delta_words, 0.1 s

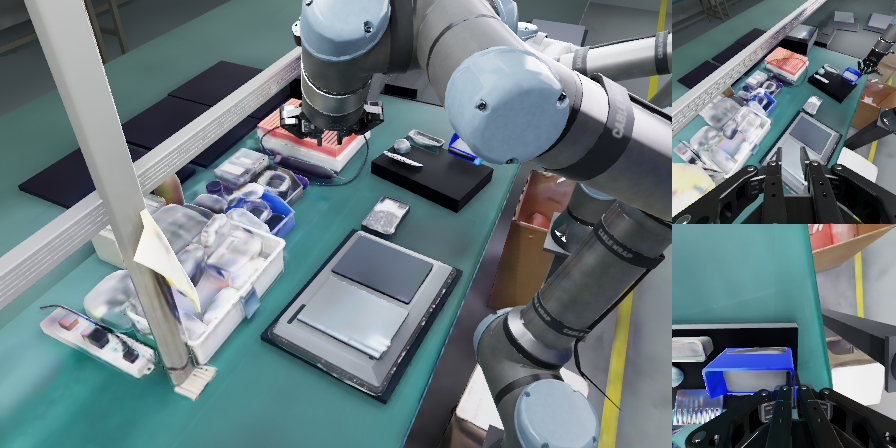R 423 792 1252, -11 99 -13, 76 1 -65, 4. L -12 393 646, -6 78 62, 100 1 9, 26. Camera 936, 0 66 76, 100 1 0

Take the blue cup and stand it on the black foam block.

R left 1 down 17 tipaway 0 close 4 L right 0 tipaway 0 open 1
